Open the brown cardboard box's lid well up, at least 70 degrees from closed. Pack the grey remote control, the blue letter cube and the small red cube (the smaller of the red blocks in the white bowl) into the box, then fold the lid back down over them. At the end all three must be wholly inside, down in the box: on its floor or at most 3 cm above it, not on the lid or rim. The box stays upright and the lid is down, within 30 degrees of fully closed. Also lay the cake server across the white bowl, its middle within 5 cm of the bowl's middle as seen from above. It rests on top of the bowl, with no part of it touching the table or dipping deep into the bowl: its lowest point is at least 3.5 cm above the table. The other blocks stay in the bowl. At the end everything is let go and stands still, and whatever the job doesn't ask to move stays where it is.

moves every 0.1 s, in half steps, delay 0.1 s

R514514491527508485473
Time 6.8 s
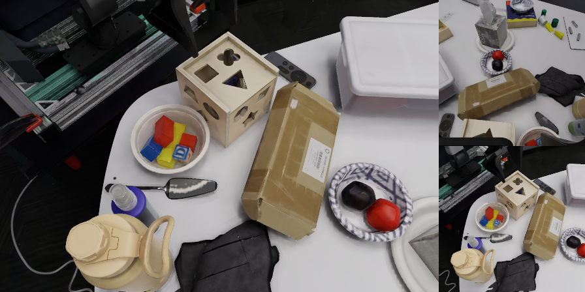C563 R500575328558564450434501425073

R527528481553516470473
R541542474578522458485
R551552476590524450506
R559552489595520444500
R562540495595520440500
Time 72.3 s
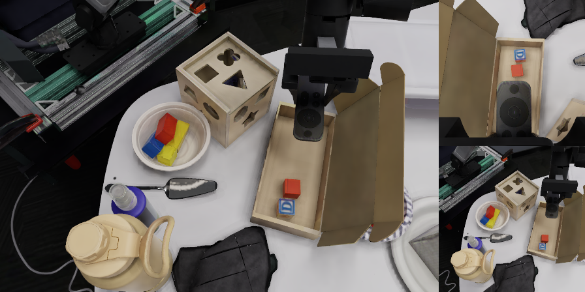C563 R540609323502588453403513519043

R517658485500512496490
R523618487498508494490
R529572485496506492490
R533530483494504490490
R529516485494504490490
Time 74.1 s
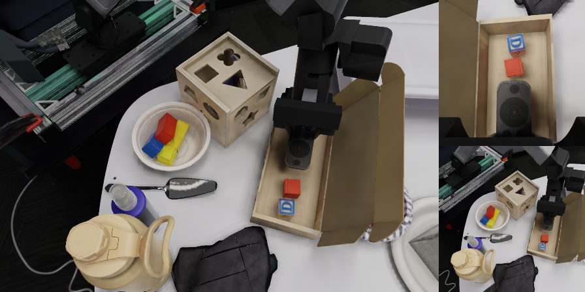C563 R542631321502588453405515526043

R500548496
R498544500
R494536500
R492530502
R492530502
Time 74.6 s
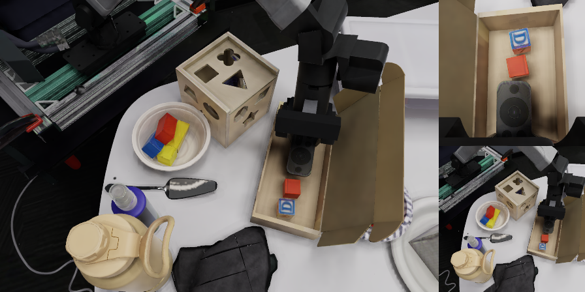C563 R544637320502588453405516526043

R490532504
R490536504
R488534505502498506490
R488528505502498506490
R488520505502498506490
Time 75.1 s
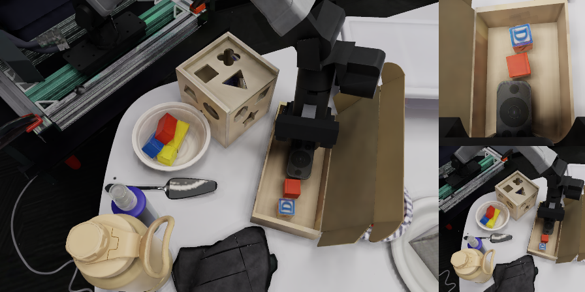C563 R545640320502588453405517526043

R488516503
R488516503
R488514503
R490512504
R494506502
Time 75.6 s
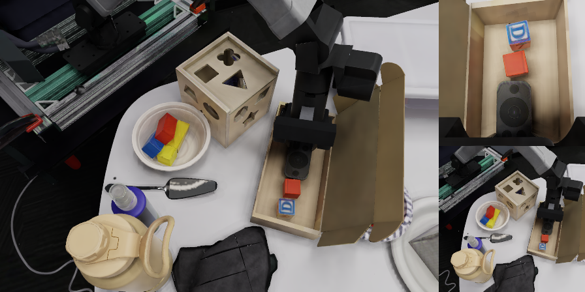C563 R544642320501588453405515526043

hold
hold
hold
R498498500500500500514
R498498500500500500514
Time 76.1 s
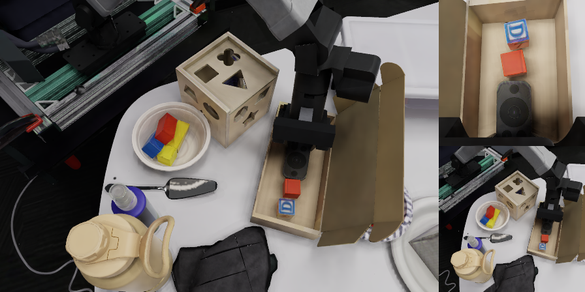C563 R543643320501589454404514526043

R500498500500500500513
hold
hold
hold
hold
